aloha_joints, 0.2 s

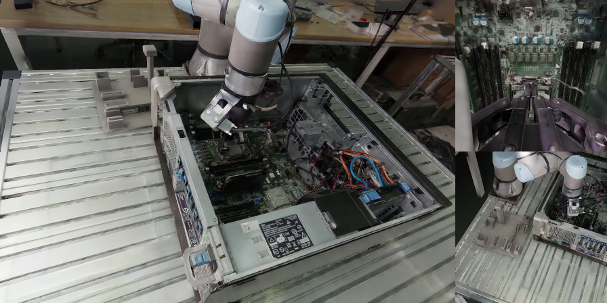R joints 52 -96 144 -139 -89 52, 337 -86 45, 0 0 -100, -100 1 0, 1. Camera 699 -318 486, -56 38 -73, 36 91 20
[0.914, -1.678, 2.514, -2.423, -1.556, 0.912, 0.01]

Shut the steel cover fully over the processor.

[0.914, -1.672, 2.516, -2.431, -1.556, 0.912, 0.00]
